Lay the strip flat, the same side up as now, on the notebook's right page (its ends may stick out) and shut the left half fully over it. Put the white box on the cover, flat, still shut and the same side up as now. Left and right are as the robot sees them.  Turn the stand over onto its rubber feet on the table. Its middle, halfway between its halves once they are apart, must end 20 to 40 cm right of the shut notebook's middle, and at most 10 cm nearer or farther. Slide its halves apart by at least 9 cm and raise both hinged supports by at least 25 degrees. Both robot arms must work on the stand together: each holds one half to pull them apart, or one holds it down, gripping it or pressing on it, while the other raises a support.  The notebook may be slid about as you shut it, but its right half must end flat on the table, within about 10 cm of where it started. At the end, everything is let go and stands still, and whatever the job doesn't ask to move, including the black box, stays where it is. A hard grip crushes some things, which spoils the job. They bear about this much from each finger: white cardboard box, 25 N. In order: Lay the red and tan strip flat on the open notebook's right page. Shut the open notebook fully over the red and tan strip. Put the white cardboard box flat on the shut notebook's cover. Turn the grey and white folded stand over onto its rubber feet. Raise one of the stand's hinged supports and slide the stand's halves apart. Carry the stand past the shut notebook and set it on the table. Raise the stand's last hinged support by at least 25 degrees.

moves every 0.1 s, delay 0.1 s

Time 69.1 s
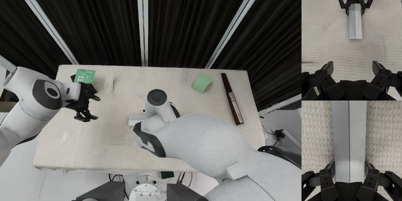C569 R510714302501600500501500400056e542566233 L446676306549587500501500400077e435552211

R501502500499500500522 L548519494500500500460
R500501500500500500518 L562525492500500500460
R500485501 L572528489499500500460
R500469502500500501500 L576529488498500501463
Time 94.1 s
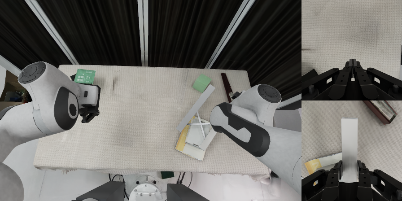C569 R593692296499600498580500441028e567553213 L447667298515599500501500400001e446550193

R571491498502473498490
R572494498501473499490
R571497500500474499490
R571499500499475499490
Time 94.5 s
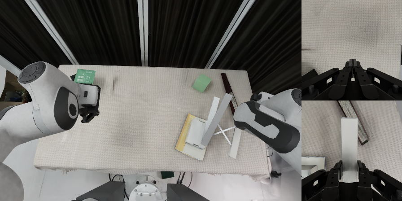C569 R616690293500600501594500466028e571554213 L447667298515599500501500400001e446550193

R567501501499476499490
R563502502499477500490
R549509503499482500490
R537516504499486500490
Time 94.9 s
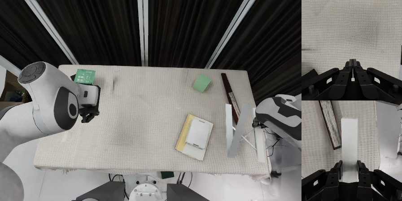C569 R637690291500600501600500491028e576557219 L447667298515599500501500400001e446550193

R520528506498492500490
R508538508499495500490
R502540509
R501539509
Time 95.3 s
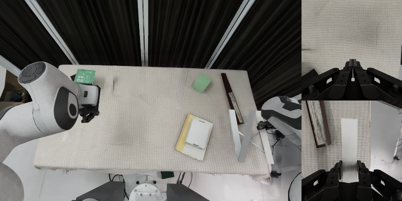C569 R644699290499600499600501500028e580562227 L447667298515599500501500400001e446550193

R502531508
R503524508
R503518508
R502515509
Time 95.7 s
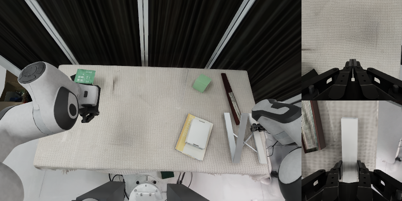C569 R644711290500600498600500501028e583567235 L447667298515599500501500400001e446550193

R502508509
R501503509
R501499508
R501499508
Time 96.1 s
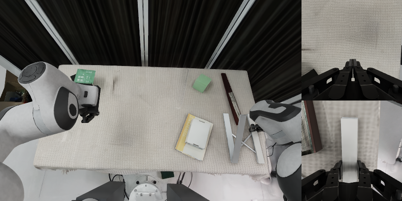C569 R644713290500600498600500501028e584569237 L447667298515599500501500400001e446550193

R501499508
R500499508
R500499507
R500499505
R500499503
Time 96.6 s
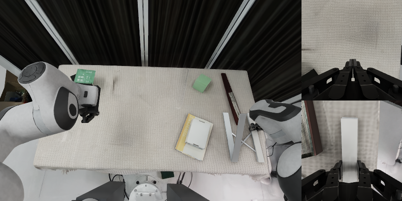C569 R644713292500600500600500501028e584569237 L447667298515599500501500400001e446550193

hold
hold
hold
hold
R501500500500501500522
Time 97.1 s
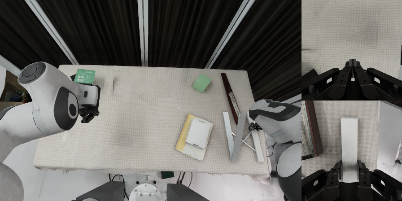C569 R644713293500600500600500502028e584569237 L447667298515599500501500400001e446550193

R501500500500501500522
R501500500500501500522
R500500499500500500517
R499501498
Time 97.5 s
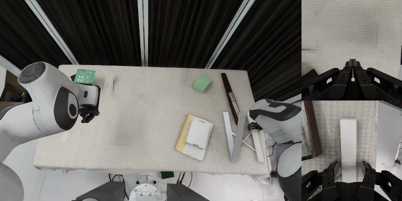C569 R645713293501600501600499501048e584569237 L447667298515599500501500400001e446550193

R498501498
R498501498
R498501498
R498501498
R498501498
R498500498
R499500498
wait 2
R499495503
R499491507
R499492517
R499493527
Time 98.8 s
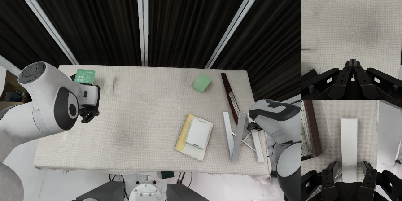C569 R645713293500600500600500501050e584569237 L447667298515599500501500400001e446550193

R498495534
R499499537
R501502527
R502504517497501500500
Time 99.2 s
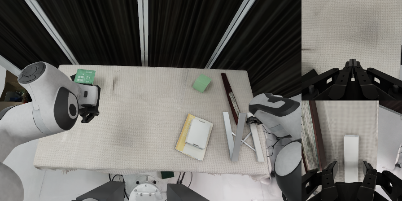C569 R643711301500600503600500502050e584570238 L447667298515599500501500400001e446550193

R503504507497501500500
R503502503497501500500
R503500502
R502498503
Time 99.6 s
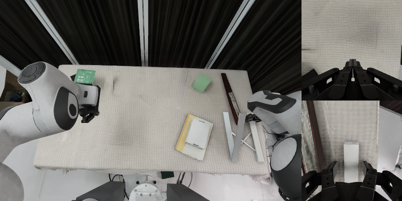C569 R643712304499600502600501502050e584572240 L447667298515599500501500400001e446550193

R503498502
R503499501
R503500499
R502501498
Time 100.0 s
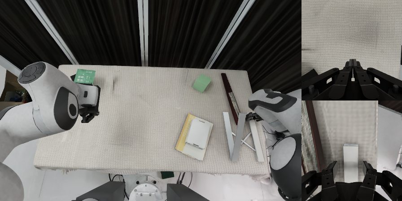C569 R644712305499600501600501500050e584572241 L447667298515599500501500400001e446550193

hold
hold
hold
hold
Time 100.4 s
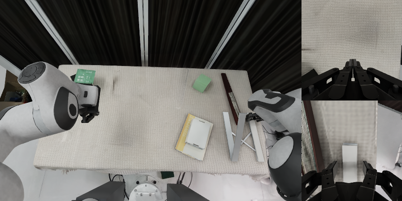C569 R644712304500600500600500501050e584573241 L447667298515599500501500400001e446550193

R500498500
R500497500
R499497500
R499497500
R499497500
R499498500
R499498500
R499498500
R499498499
R499498499
R499498499
R499498499
R499498499
R499498500
R499498500
R499498500500500500460
R499498500500500500460
R499498499500500500460
R499499499500500500465
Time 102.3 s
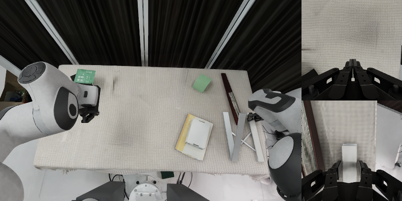C569 R644712305500600500600500501031e584572241 L447667298515599500501500400001e446550193

R499500499500500500473
R499500499500500500473
R499500499500500500473
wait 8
R500493500505500499490
R500486499510500499490
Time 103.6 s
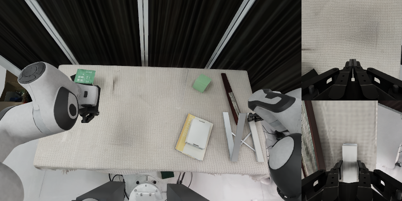C569 R644711304500600500600500501028e584571239 L447667298515599500501500400001e446550193

R500475498518500500490
R499467496524499501490
R500461492528499501490
R501458488529500500490
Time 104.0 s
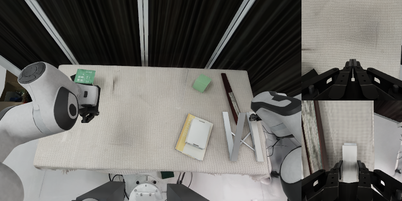C569 R644706304500599514600500501028e585567233 L447667298515599500501500400001e446550193

R501456484529500499490
R501456481527500499490
R500458478526500498490
R501460476526501498490
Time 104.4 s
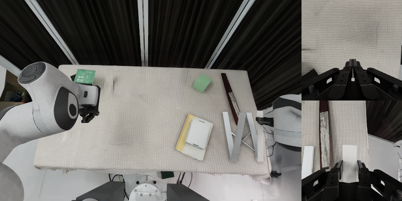C569 R644693300499590543600501501028e585559219 L447667298515599500501500400001e446550193

R500465479523500499490
R501470482520500499490
R501480490513500499490
R502487498509500499490
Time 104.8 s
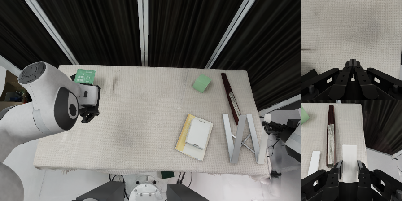C569 R644684293498580560600501501028e581554209 L447667298515599500501500400001e446550193

R502492504507500498490
R502495506506500498490
R503496506505501498490
R504496505505501498490
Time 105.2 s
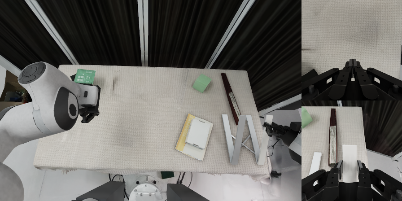C569 R643682292498579562600502502028e579553207 L447667298515599500501500400001e446550193

R505497504505501498490
R505497503504501498490
R504497503503500498490
R503498503502500498490
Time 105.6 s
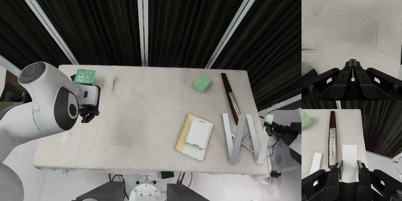C569 R643681292499577564600502500028e579553207 L447667298515599500501500400001e446550193

R501499503502499498490
R500501502501499498490
R500501500501498498490
R500502499
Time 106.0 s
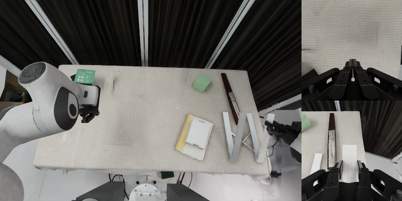C569 R644680293499576564600502500028e579553207 L447667298515599500501500400001e446550193

R500502499
R500502499
R500502499
R500502499
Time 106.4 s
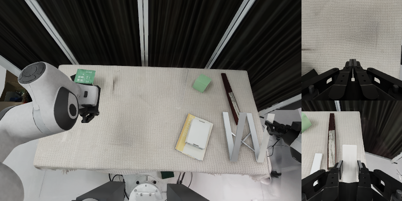C569 R644680293499576564600502500028e579553206 L447667298515599500501500400001e446550193

R500502499
R500502499
R500502499499499499532
R500502499499499499532
R500502499499499500532
R500502499499499500525
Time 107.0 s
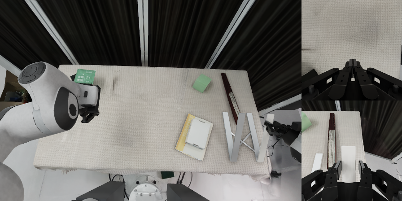C569 R644680293499576564600501500041e579553206 L447667298515599500501500400001e446550193

R499502499499499500512
R499502499
R499502499
hold
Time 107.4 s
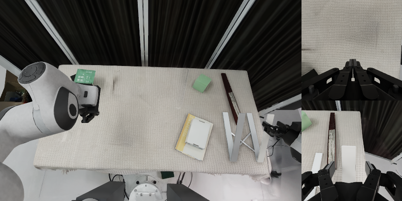C569 R644680293499577564600500502060e579553206 L447667298515599500501500400001e446550193

hold
hold
hold
hold
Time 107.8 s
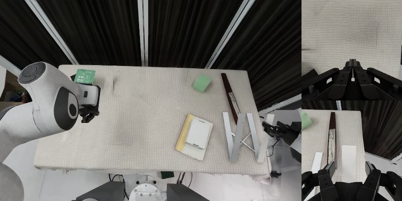C569 R644681293499577564600500502060e579553206 L447667298515599500501500400001e446550193

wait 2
R500491492
R501480484
R501463480
R501447479501504502500
R507444484495505502500
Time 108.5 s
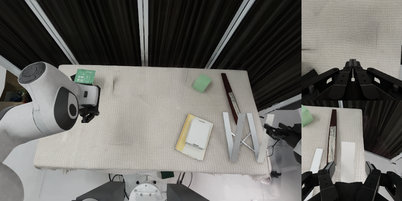C569 R645678290497578562600499506060e577553204 L447667298515599500501500400001e446550193

R513449489489505502500
R521459494481505502500
R522472498482506502500
R532477502479506502500
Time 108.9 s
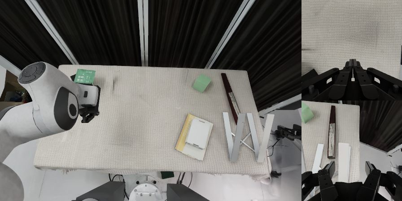C569 R650666285498587550600498507060e570550199 L447667298515599500501500400001e446550193

R528484503483506502500
R540484505476507502500
R551483506470506502500
R553483509469507502500
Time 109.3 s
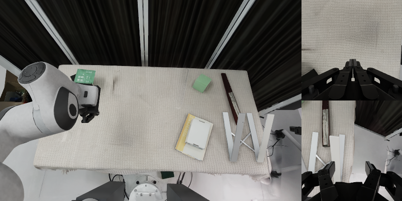C569 R658660282499596527600499507060e573551200 L447667298515599500501500400001e446550193

R552484514473507501500
R538492516484507501500
R522498516492506501500
R510500514498506501500
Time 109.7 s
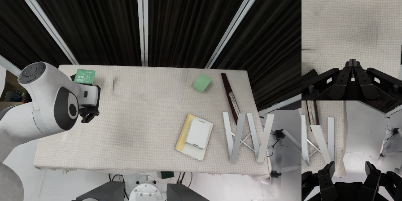C569 R671656282499600500600500506060e585555206 L447667298515599500501500400001e446550193

R502498511499506500500
R499495509500506500500
R499494509500506499500
R499495508500505499500
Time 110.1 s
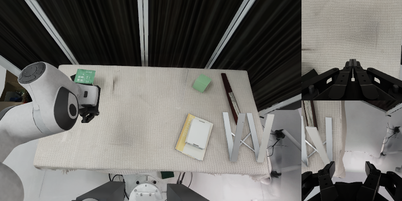C569 R672657284498600499600502505060e588556208 L447667298515599500501500400001e446550193

R500497505500503499500
hold
R501501499
R502502498
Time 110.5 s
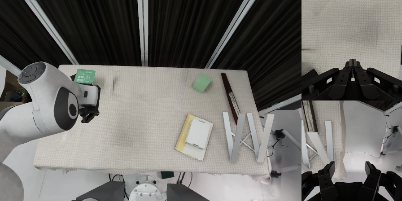C569 R672655286499600499600501502060e588556209 L447667298515599500501500400001e446550193

R502501498
R501501499
hold
hold
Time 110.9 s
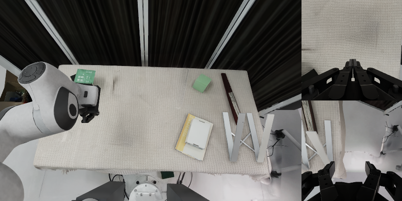C569 R672655285499600499600501501060e588556209 L447667298515599500501500400001e446550193

hold
hold
hold
hold
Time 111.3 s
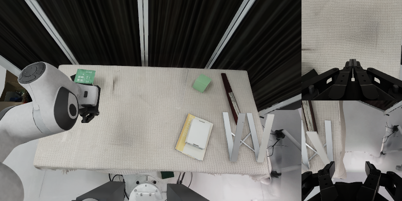C569 R672655285499600499600501501060e588556209 L447667298515599500501500400001e446550193

hold
hold
hold
hold
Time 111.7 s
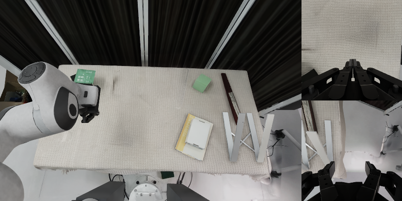C569 R672655285499600499600501501060e588556209 L447667298515599500501500400001e446550193

hold
hold
hold
hold
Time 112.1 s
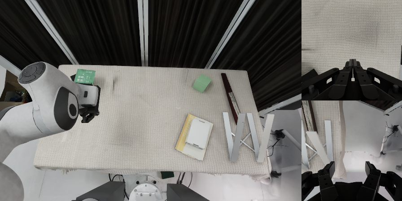C569 R672655285499600499600501501060e588556209 L447667298515599500501500400001e446550193

done
